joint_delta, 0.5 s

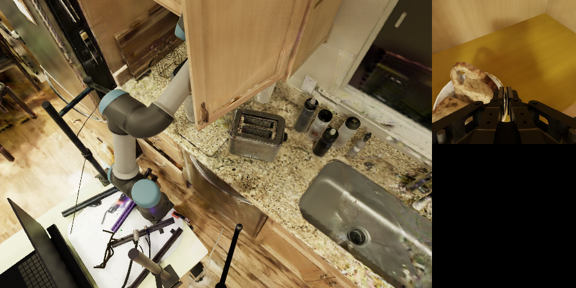R joints -177 -71 54 -117 -110 23, 739 86 581, 68 -31 -67, -46 -88 -5, 4. Camera -110 -497 1435, 35 30 -89, 65 -76 0

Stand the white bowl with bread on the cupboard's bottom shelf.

R501499500501499501515
